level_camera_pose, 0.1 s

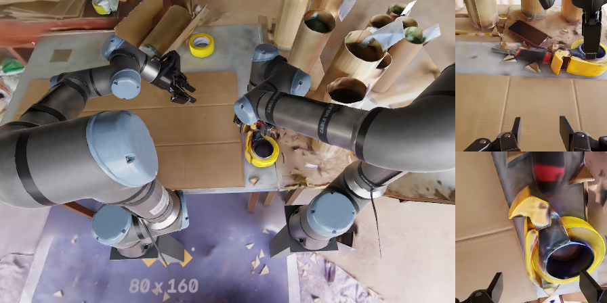R 84 823 497, -7 95 -31, 99 1 -16, 87. L -139 742 614, 63 77 7, 11 0 -99, 48. Camera 928, -1 89 45, 100 1 0
R521706374493595469599501484087 L465685403563577507511500401048

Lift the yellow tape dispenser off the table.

R520708373494594466598500483088 L465685403564577507511500401048
